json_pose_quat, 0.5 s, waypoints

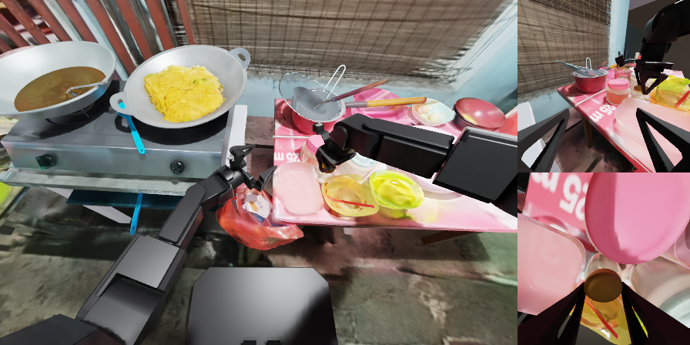R 557 -204 -36, 1 0 -100, 51 -86 0, 50. L 563 8 -4, 65 -76 0, -76 -65 1, 100. Base. Camera 218 27 491, 51 -1 -86, 0 -100 1
{"right": {"position": [0.557, -0.204, -0.036], "rotation": [0.001, 0.965, 0.262, 0.002], "gripper": 0.050}, "left": {"position": [0.563, 0.008, -0.004], "rotation": [0.299, 0.644, -0.296, 0.639], "gripper": 0.100}, "base": [0.000, 0.000, 0.000]}

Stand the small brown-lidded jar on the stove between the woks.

{"right": {"position": [0.563, -0.193, 0.032], "rotation": [-0.005, 0.968, 0.250, -0.003], "gripper": 0.029}, "left": {"rotation": [0.298, 0.644, -0.295, 0.639], "gripper": 0.099}}
